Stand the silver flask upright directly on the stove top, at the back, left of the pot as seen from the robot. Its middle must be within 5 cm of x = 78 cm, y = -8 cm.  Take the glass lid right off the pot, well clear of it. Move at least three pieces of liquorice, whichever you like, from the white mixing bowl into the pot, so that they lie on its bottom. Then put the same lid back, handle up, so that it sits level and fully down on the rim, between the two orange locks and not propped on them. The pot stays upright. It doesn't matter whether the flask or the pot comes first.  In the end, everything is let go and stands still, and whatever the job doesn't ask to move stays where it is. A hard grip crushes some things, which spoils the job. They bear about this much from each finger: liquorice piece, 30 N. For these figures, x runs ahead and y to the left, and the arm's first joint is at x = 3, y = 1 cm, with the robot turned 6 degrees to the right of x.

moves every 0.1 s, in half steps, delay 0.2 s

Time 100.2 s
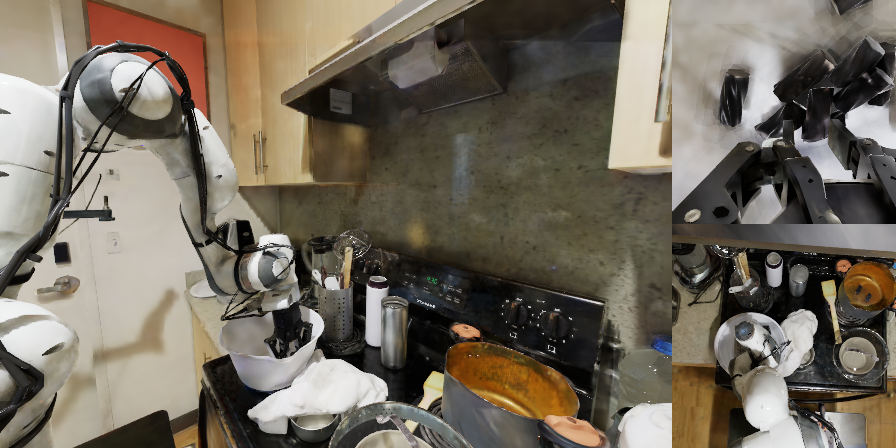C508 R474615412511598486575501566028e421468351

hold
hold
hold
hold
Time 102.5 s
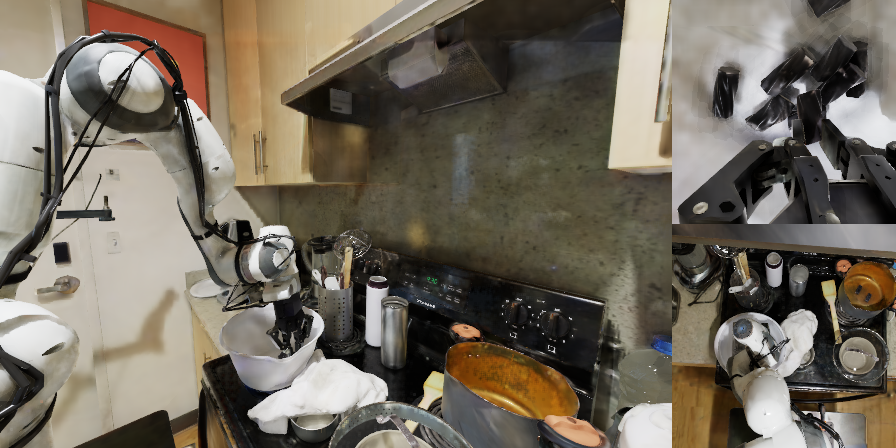C508 R475609414511599488575499566015e420466348

R492466491496496502500
R492488491496494502500
R494498489496494502500
R494498489496494502500
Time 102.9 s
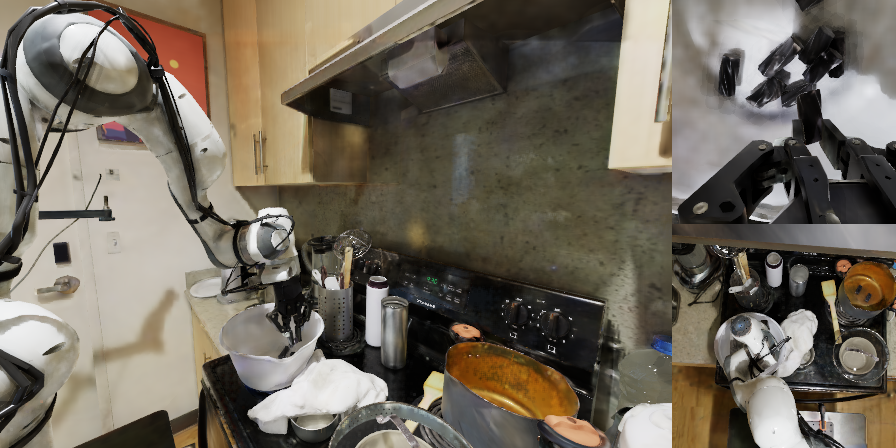C508 R475598414512599489576498565015e417463340

R492498491496496502500
R494498492497496503500
R495496493
R498496496
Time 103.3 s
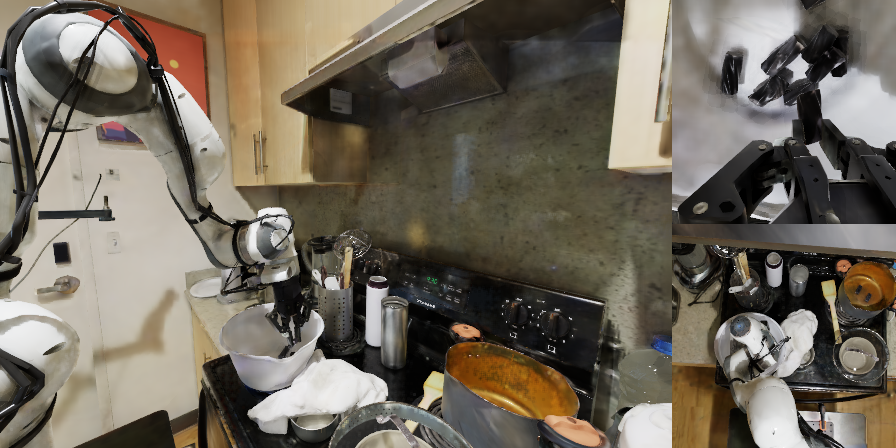C508 R475598413512598488575499566015e417463340

R498496496
hold
hold
hold
